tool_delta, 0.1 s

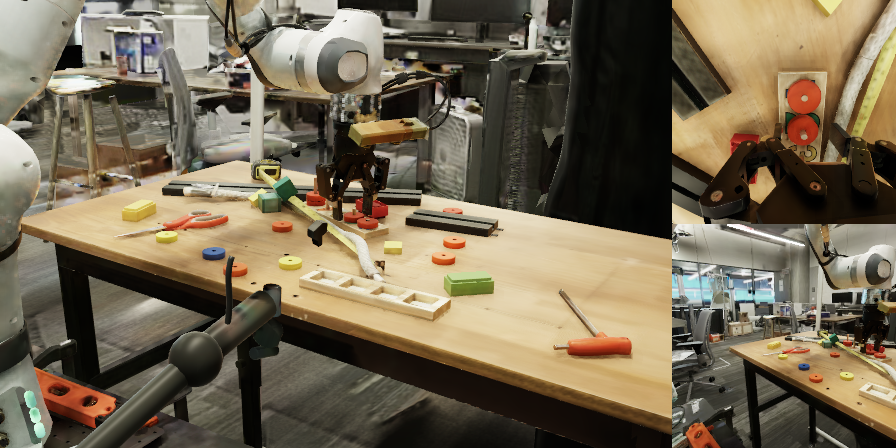R 31 410 1350, 0 100 0, -83 0 -56, 56. Camera 437, 0 30 95, 100 0 0

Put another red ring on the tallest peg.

R499496500500500500499
